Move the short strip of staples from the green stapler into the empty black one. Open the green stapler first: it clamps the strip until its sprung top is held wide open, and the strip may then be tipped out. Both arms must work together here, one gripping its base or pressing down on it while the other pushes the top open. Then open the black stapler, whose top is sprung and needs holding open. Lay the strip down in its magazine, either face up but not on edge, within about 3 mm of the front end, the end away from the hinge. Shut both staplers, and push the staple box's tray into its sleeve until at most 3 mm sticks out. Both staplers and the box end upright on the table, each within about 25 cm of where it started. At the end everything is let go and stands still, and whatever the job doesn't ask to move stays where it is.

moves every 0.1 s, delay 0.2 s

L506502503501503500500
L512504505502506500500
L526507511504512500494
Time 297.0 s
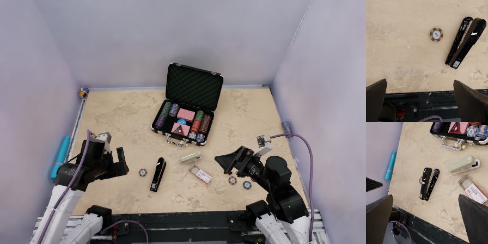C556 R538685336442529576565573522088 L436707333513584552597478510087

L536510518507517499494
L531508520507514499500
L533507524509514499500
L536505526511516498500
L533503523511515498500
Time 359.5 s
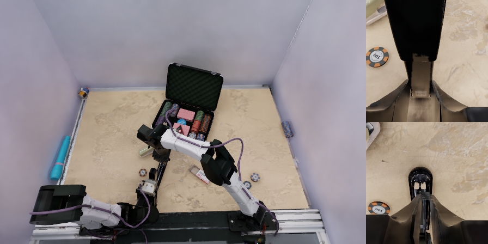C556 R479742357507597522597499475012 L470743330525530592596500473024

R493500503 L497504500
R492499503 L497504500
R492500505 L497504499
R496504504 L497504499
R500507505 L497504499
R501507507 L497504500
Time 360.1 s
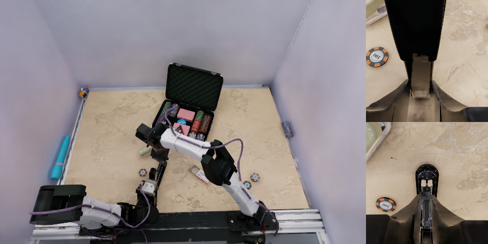C556 R476740357504597523597502475012 L470743330525530592596500473024

R501506508 L497504500
R502505510 L497504500
R504505510 L497504499
R505505509 L497504499
R505505509 L497504499
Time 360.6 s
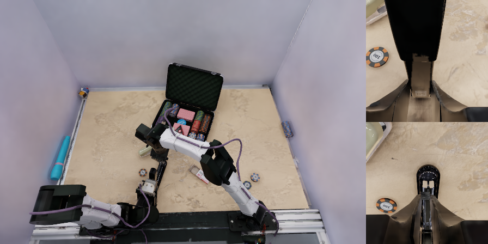C556 R476741357505597522597501475012 L470743330525530592596500473024

R505505509 L497504500
R504505508 L497504500
R504505508 L497504500
R504505508 L497504499
R504505507 L497504499
R503503505 L497504499
R502502502 L497504500
R501502500 L497504500
R501502500 L497504499
R501502500 L497504499
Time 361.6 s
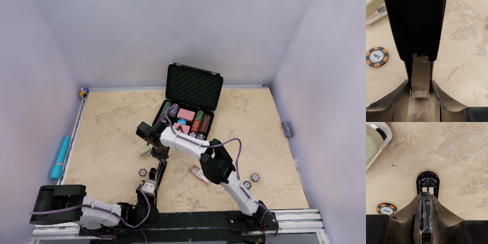C556 R477741359505597522597500475012 L470743330525530592596500473024

R501502500 L497504499
R501502500 L497504500
R501502499 L497504500
R501502500 L497504499
R501502500 L497504499
R501502500 L497504500
L497504500
L497504499
L497504499
L497504500
R501500498 L497504500
R500501495 L497504499
R501501493 L497504499
R503501490 L497504500
R503501490 L497504500
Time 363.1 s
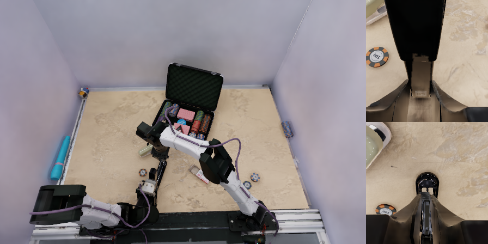C556 R477742360506597522597500475011 L470743330525530592596500473024

R502498490 L497504499
R500492492 L497504499
R499491493 L497504499
R498491493 L497504500
R498491493 L497504500
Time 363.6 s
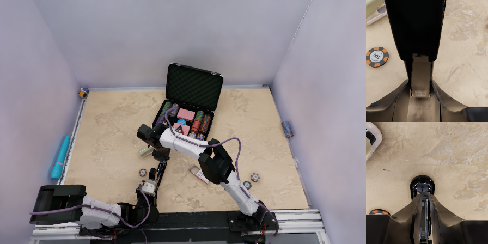C556 R479744359508597522597498475011 L470743330525530592596500473024

R498491493 L497504499
R498491493 L497504499
R498491493 L497504500
R497492495 L497504500
R497493497 L497504499
R498496499 L497504499
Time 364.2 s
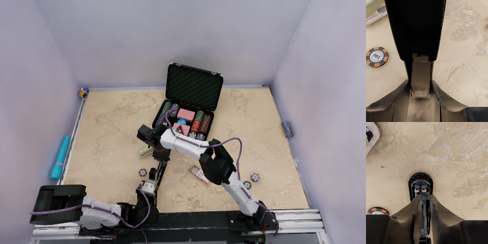C556 R479743357508597522597498475011 L470743330525530592596500473024

L497504500
L497504500
L497504499
L497504499
R498501500 L497504499
R497501499 L497504500
R496501500 L497504500
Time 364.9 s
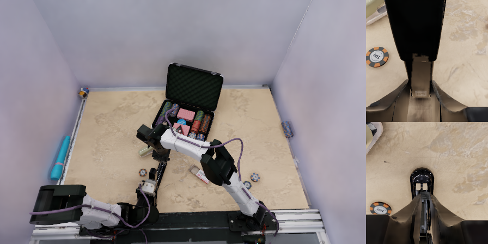C556 R478742357507597523597499475012 L470743330525530592596500473024

R496502500 L497504499
R496502500 L497504499
R497503501 L497504499
R497504501 L497504500
R497505501 L497504500
R497505501 L497504500
R497505501 L497504499
R497505501 L497504499
R497505501 L497504500
R497505501 L497504500
R497505500 L497504499
R498505500 L497504499
R498504500 L497504499
R498504500 L497504500
R498503501 L497504500
R499501501 L497504500
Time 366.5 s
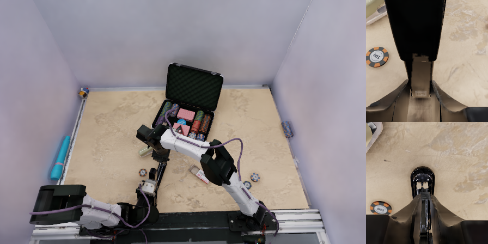C556 R478743356507597522597499475012 L470743330525530592596500473024

L497504499
R499498501 L497504499
R499498501 L497504500
R499497501 L497504500
R500498501 L497504500
L497504499
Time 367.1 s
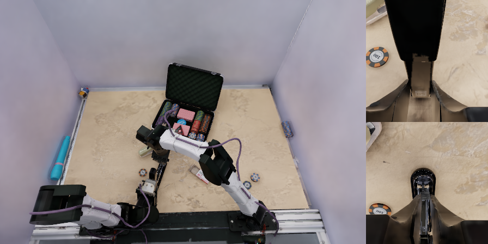C556 R478743356507597522597499475012 L470743330525530592596500473024

L497504499
L497504500
R501499501 L497504500
R501499502 L497504499
R502499503 L497504499
R502499505 L497504499
R502498506 L497504500
R502498507 L497504500
R502499507 L497504499
R503500506 L497504499
R503501506 L497504500
R503502506 L497504500
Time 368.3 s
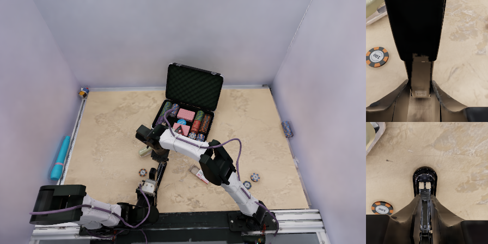C556 R477742357506597522597499475012 L470743330525530592596500473024

R503502506 L497504499
R503502506 L497504499
R502502506 L497504500
R502502505 L497504500
R502502504 L497504499
R501501502 L497504499
R501501502 L497504499
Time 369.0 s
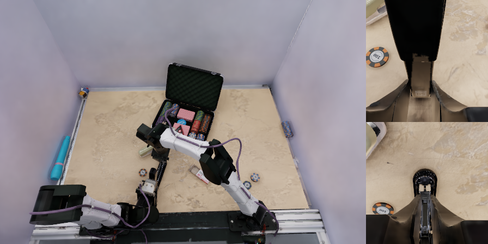C556 R477743358506598521597499475012 L470743330525530592596500473024

R501501502 L497504499
L497504500
L497504499
L497504499
L497504499
R501500500 L498504500
R500500499 L498504500
L498504500
L497504499
R501500499501500499514 L497504499
R501500499501500499514 L497504499
R501500499501500499512 L497504499
R502500497 L498504499
R502500497 L498503499
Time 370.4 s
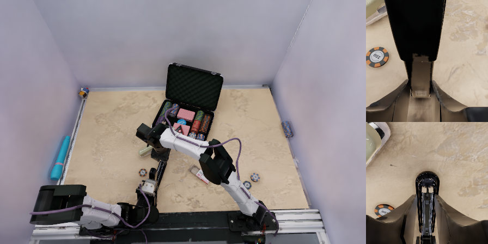C556 R477743359505597523597501475024 L470743330525530592596500473024

R502500497 L498503499
R503500498 L498503499
R503495498 L498504499
R504491499 L498504499
R503483499 L498504499
R503475499 L498504499
R498477498 L498504499
R497483497 L498504499
